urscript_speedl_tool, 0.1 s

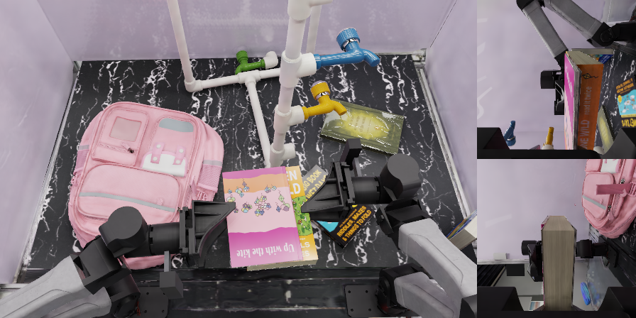R 113 718 298, -100 0 -3, 0 100 -2, 26. L -36 685 291, 100 0 9, 0 100 0, 43. Camera 953, -2 86 51, 100 3 0

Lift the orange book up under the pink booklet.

speedl(in_tool([0.000, 0.000, 0.000, 0.00, 0.00, 0.00]), a=5) # right
rq_move(255) # right
speedl(in_tool([0.010, 0.045, 0.001, 0.00, 0.00, 0.00]), a=5) # left
rq_move(53) # left
